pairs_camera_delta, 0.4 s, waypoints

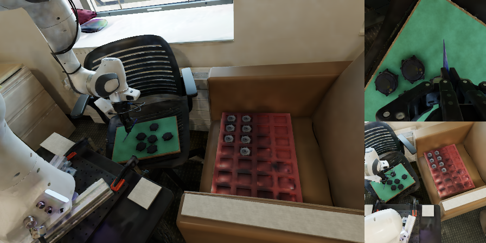R -263 40 1038, 7 85 53, -60 -39 70, 7. Camera 545, -19 -68 -71

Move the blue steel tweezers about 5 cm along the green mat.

position x=-38 y=+37 z=-6 rotation rx=-17.0 ry=-27.6 rz=-7.5 grip=-7
